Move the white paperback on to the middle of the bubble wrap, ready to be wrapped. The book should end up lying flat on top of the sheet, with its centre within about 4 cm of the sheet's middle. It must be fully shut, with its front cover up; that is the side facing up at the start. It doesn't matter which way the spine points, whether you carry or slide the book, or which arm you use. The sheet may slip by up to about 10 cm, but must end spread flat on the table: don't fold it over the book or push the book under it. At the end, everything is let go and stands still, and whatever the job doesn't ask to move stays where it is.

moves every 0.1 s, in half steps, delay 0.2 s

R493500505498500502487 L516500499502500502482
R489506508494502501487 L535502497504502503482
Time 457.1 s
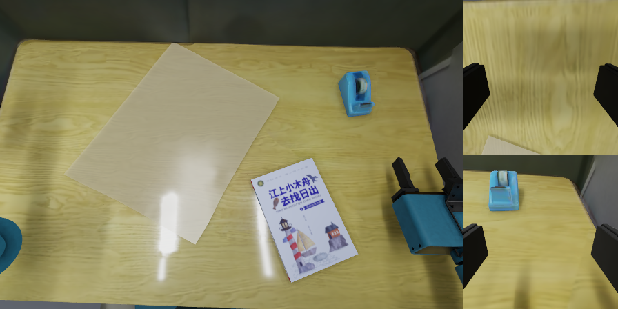C574 R587612279504537593600495498072e586595134 L375612300497600499504501600073e400582247

R477504519488502502494 L572504493505504505492
R466506525481502505500e551524573 L599504490507506507500e541522460
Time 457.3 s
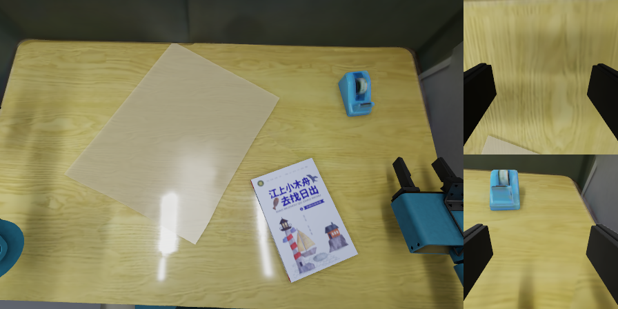C574 R587612280504539592600495497063e586595136 L376612300496600500504500600061e402582247

R456502533479502505500e561528601 L628506482507510507500e546526451
R456500535475500502500 L637508477509512508500
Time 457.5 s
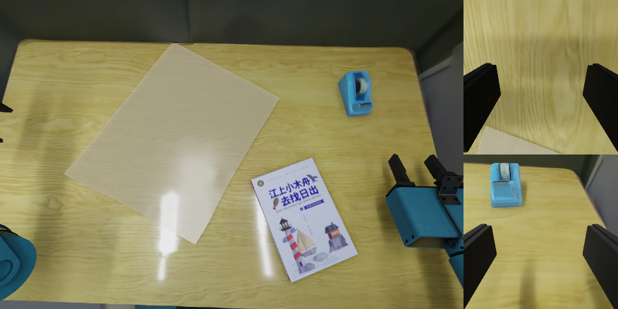C574 R584613282505545589600497496060e588598141 L385612299494600502506498600057e407583243

R450498533473500506500 L648504475511516506500
R451496531470500507500 L644504471511518506500e505526466
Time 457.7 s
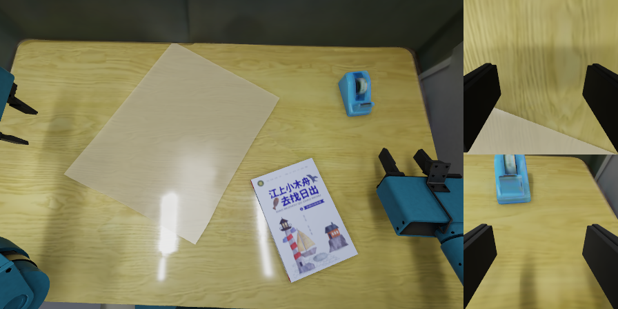C574 R580614285505553585600497495060e593601152 L398613298490599506509495599057e411586239

R456496523470498507500e506512637 L635502467512520502500
R459494518472496508500e514500628 L623502463512524500500
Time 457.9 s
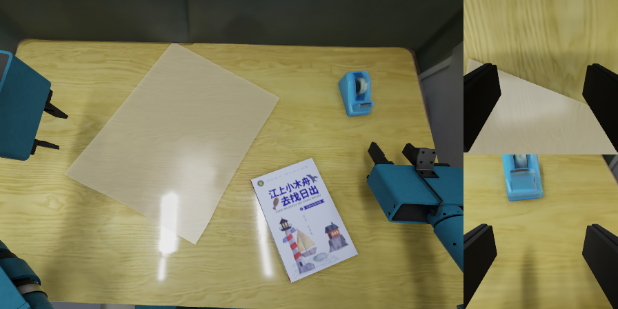C574 R575614288504563578600499495060e592604166 L414613295489599511515491598057e414588234

R473494506473494504500 L616500462511524496500e505512481
R470492499473494506500 L608498461511524494500e503510484
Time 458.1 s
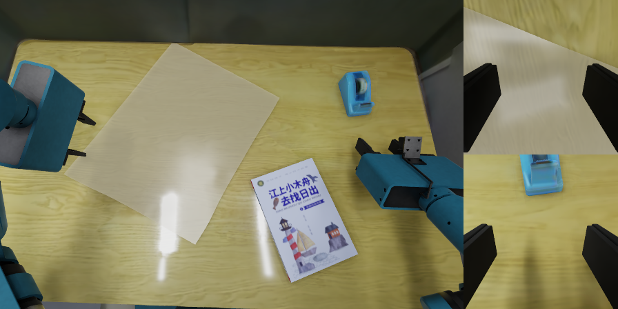C574 R570614289502571570600502496060e591605180 L428613291489598515523488597057e415590232

R473494492475492506500 L598498459511526492500
R474494488477490506500e501486571 L596498457510528487500
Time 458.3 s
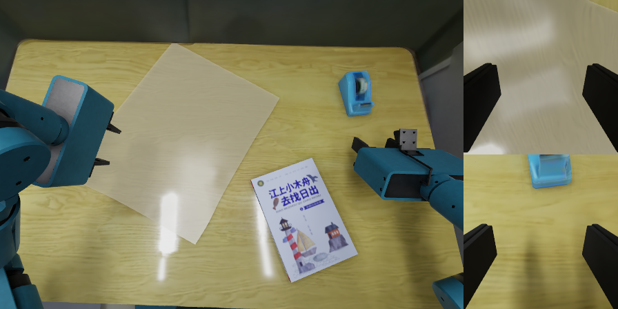C574 R567614289499579562600503498060e591605191 L440613287493598520531483594057e416591230

R477496478477490506500e509484560 L592500454506528485500e497512481
R480494474477488504500 L591498452507530483500e492512485
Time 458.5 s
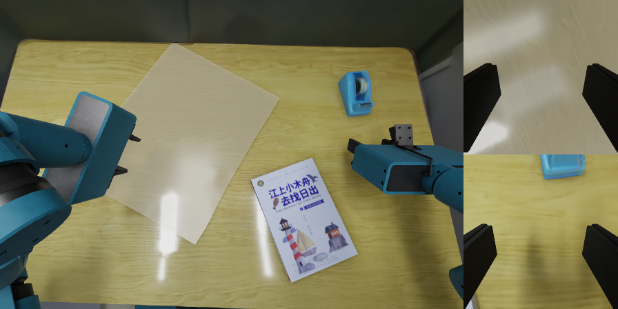C574 R564613288495584554600505500060e589604200 L450613283498597524540478589057e416592227

R477494468479486507500 L591496452507532479500
R475494466481484507500 L595498448506534477500
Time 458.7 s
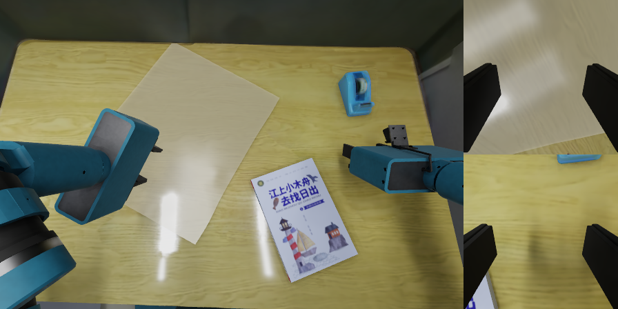C574 R562613285492589546600507504060e590602206 L461612278507596527548473584057e417593225

R474498461481484505500 L598498447504536474500
R470498459483484505500 L602498445504536474500
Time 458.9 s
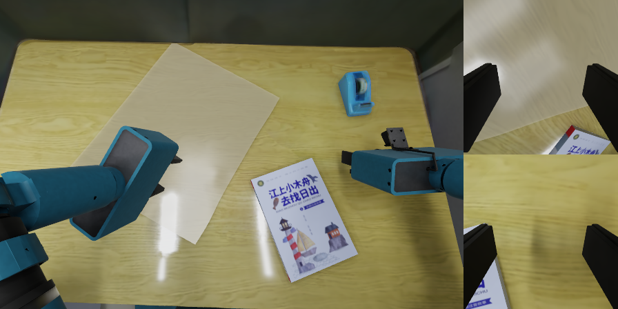C574 R560613282488592538599510509060e589601210 L471612273518594528555467576057e417595222

R468498458485482508500e502494514 L604498446502536472500
R468500460485482508500e504494513 L606498448502536472500e488510486
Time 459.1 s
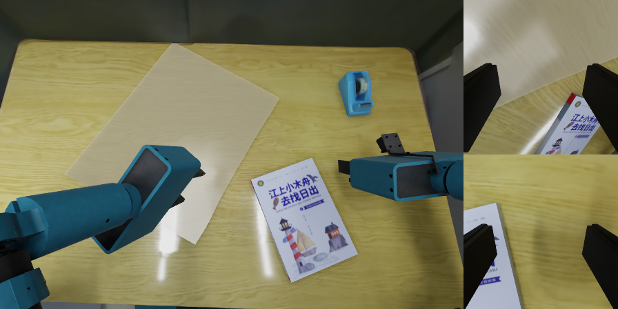C574 R557612277484594530598512514060e587600212 L481611268531592526562460567057e416596219

R471502463487482504500 L601500453502532474500e491506492
R467502466491484505500 L596502459500530476500
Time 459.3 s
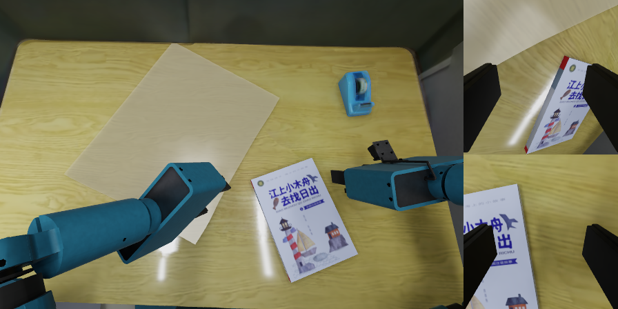C574 R553612273480595523597516520060e587600214 L493611262544587522566452558057e416597217

R470502471493486505500 L582502467499526480500
R474502476493488505500 L571500473501522484500
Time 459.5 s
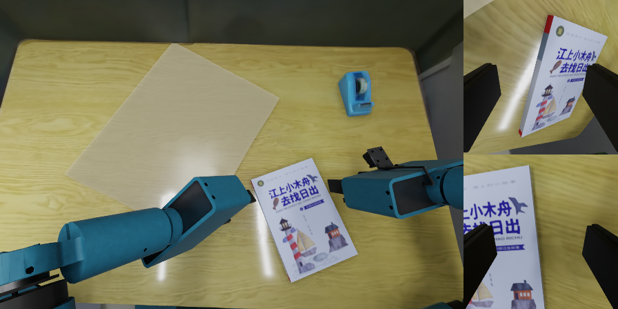C574 R551612269478596518595518525060e586600215 L504611257554582516568446549057e415598216

R482502483495492503500e508498501 L550500482500514488500
R487502490e516498503 L532500489499506492500
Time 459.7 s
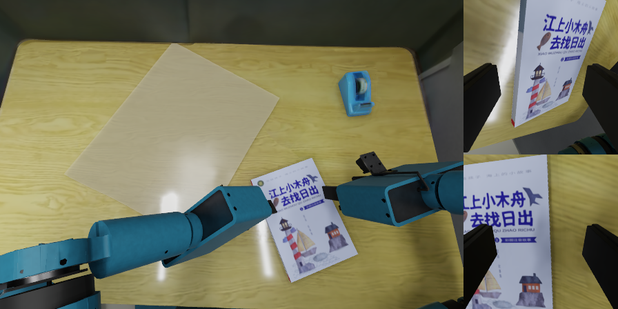C574 R548612267475596515594520529060e585600215 L512611254561579511569441542057e415598216

R497502493 L515498494
R496502497 L505498497
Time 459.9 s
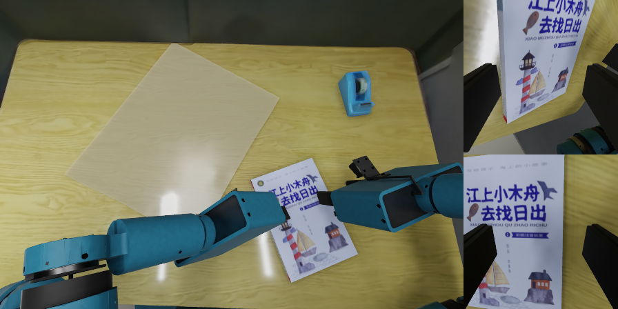C574 R546612265474596513593521531060e585600215 L517611252564576508568438539057e415598216

hold
hold
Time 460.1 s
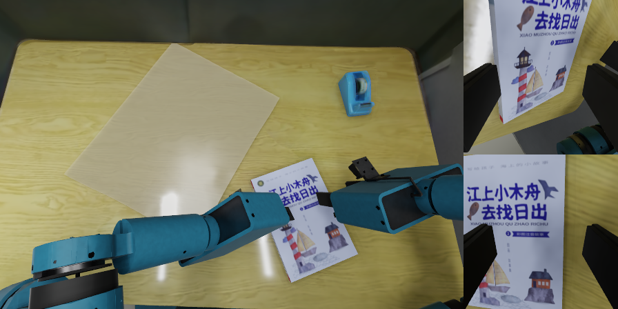C574 R545612265474596513593521531060e586600215 L518611252565576508568438539057e416598216

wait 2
R499502494496498499500 L505500497
R500500488492496499500 L507500495
R501516480486494498500 L509514491500502500500
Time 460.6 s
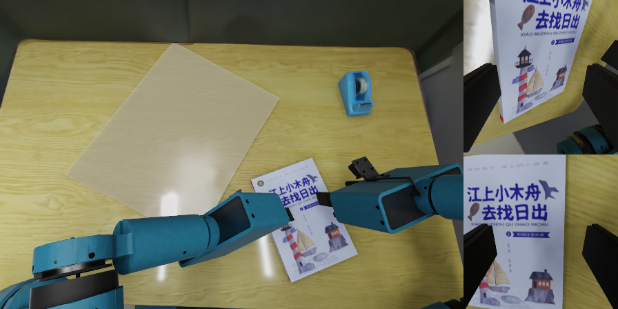C574 R545612264474596512593521531060e586599215 L518612251565576507568438539057e416598215

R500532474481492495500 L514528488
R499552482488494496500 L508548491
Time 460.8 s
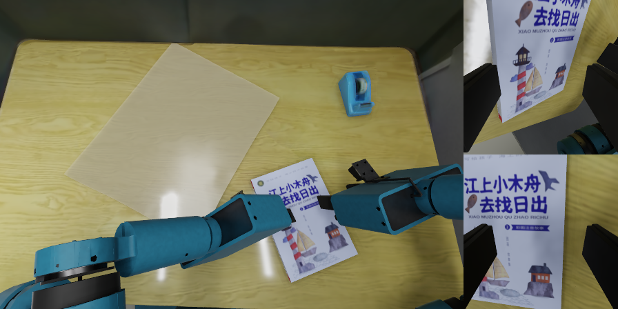C574 R546613263475596508592521532060e586599216 L519612251565576507568438539057e416598215

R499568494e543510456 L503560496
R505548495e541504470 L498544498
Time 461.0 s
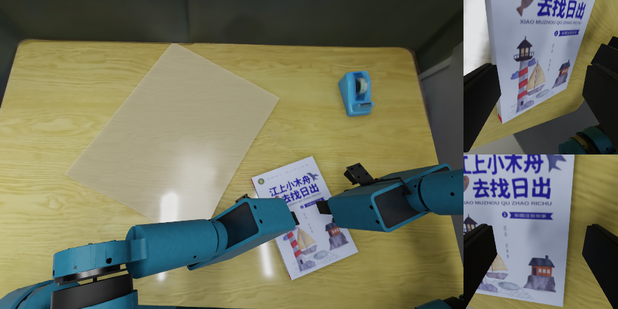C574 R545617261476597502592522533060e586600215 L521615250566575507568437538057e415599214

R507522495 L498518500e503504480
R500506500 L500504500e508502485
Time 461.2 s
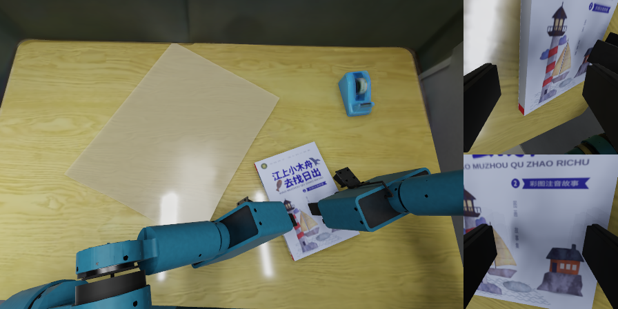C574 R545623260476597501591522534060e589600211 L521621249565575507568438538057e414600212

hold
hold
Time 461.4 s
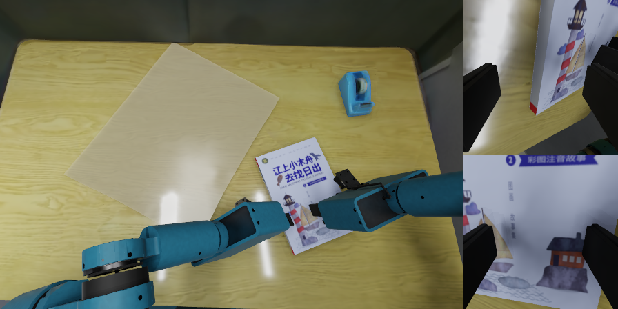C574 R546624260476597501592522534060e591600211 L520623249565576507568438538057e413600210

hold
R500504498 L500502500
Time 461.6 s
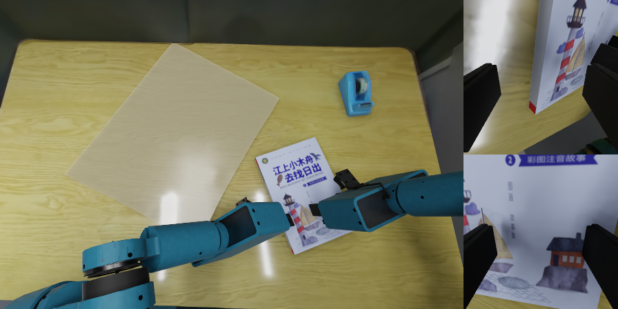C574 R546624260476597502592522534059e591600210 L520623249565576507568438538057e414600210

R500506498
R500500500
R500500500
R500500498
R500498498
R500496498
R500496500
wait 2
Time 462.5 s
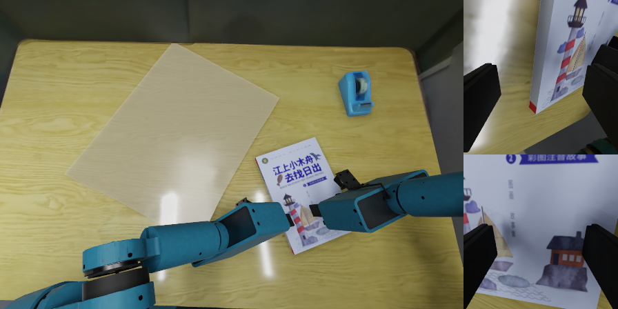C574 R546624260476597501591522534059e591600211 L520623249565576507568438538057e414600210

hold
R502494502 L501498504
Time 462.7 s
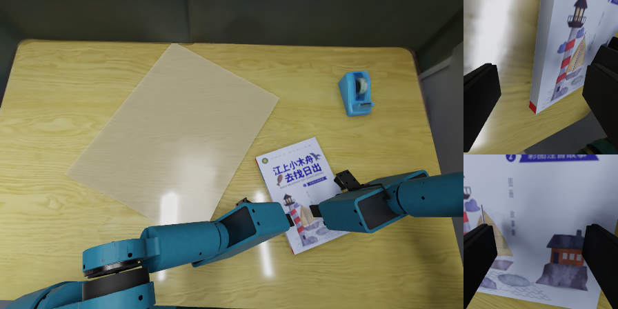C574 R546624260476597501591522534059e591600211 L520623249565576507568438538057e414600210

R501486506 L501496506
R505488521 L503496521
R506490535 L507494533
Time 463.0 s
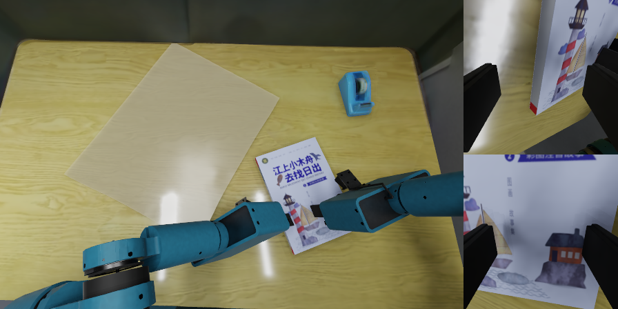C574 R546624260477597501592522534059e591600211 L520623249565576507568438538057e414600210

R509496544502502500500 L507496544
R510500548e527480535 L509498548
